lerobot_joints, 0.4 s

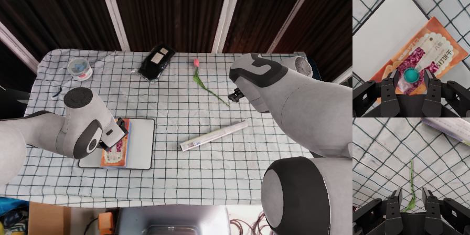R joints 3 25 -6 -117 47 150 46, 650 -246 114, 28 31 -91, -74 67 0, 35. L joints 54 8 -55 -150 15 154 73, 434 226 83, 0 0 -100, -75 66 0, 44. Camera 188 -27 865, 41 2 -91, 6 -100 0
{"right_j1.pos": 3.1, "right_j2.pos": 25.1, "right_j3.pos": -5.9, "right_j4.pos": -116.6, "right_j5.pos": 46.8, "right_j6.pos": 150.1, "right_j7.pos": 46.2, "right_grip.pos": 41, "left_j1.pos": 53.6, "left_j2.pos": 8.5, "left_j3.pos": -54.5, "left_j4.pos": -149.7, "left_j5.pos": 14.9, "left_j6.pos": 154.0, "left_j7.pos": 72.7, "left_grip.pos": 52}

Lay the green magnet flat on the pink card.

{"right_j1.pos": 3.1, "right_j2.pos": 25.1, "right_j3.pos": -5.9, "right_j4.pos": -116.6, "right_j5.pos": 46.8, "right_j6.pos": 150.1, "right_j7.pos": 46.2, "right_grip.pos": 41, "left_j1.pos": 54.9, "left_j2.pos": -7.6, "left_j3.pos": -59.6, "left_j4.pos": -149.0, "left_j5.pos": -11.8, "left_j6.pos": 144.5, "left_j7.pos": 92.3, "left_grip.pos": 52}
